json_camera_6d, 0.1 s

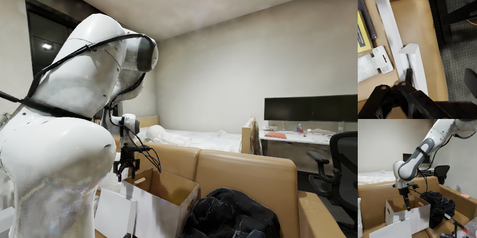R -275 319 756, 3 98 -19, -66 -12 -75, 69. Camera 721, -1 -100 -8
{"arm": {"position": [-0.275, 0.319, 0.756], "rotation": [0.755, -0.143, -0.640, -0.655, -0.122, -0.745], "gripper": 0.069}}

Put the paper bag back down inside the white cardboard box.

{"arm": {"position": [-0.308, 0.323, 0.794], "rotation": [0.785, -0.153, -0.601, -0.618, -0.131, -0.775], "gripper": 0.070}}
